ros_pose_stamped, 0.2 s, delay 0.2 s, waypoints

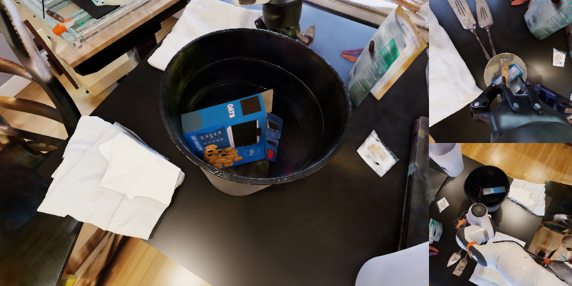R 651 22 128, 19 18 -97, 97 -17 16, 36. Camera 808 -414 537, -29 35 -89, 75 66 2
pose: {position: {x: 0.6508, y: 0.0221, z: 0.1284}, orientation: {x: -0.752, y: -0.646, z: -0.131, w: 0.009}}
gripper: {position: 0.0361}

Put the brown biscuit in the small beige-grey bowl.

pose: {position: {x: 0.6343, y: 0.0463, z: 0.2160}, orientation: {x: -0.754, y: -0.645, z: -0.120, w: 0.008}}
gripper: {position: 0.0364}
